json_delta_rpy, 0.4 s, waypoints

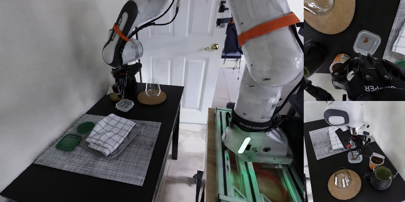R 600 -163 82, 11 1 -99, -8 100 0, 22. Camera 170 510 521, 29 -79 -54, -95 -31 -5

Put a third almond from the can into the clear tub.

{"arm": {"position": {"x": 83.9, "y": -81.6, "z": 22.7}, "rotation": {"roll": -0.2, "pitch": 1.4, "yaw": 0.6}}}
